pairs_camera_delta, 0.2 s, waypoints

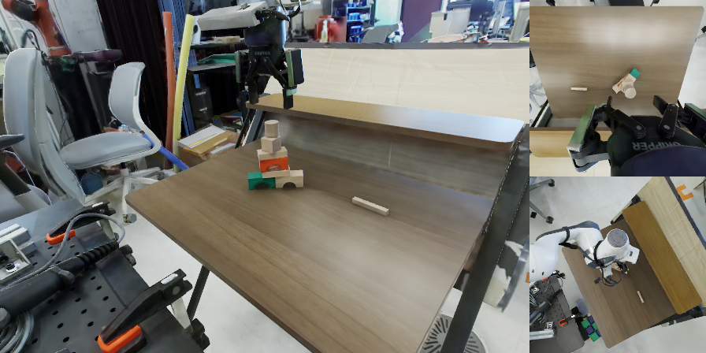R 11 -139 588, 9 89 45, -72 -26 64, 89. Camera 323, -8 -89 -45

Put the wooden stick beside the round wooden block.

position x=+1 y=+0 z=+0 rotation rx=-0.1 ry=+0.0 rz=+0.1
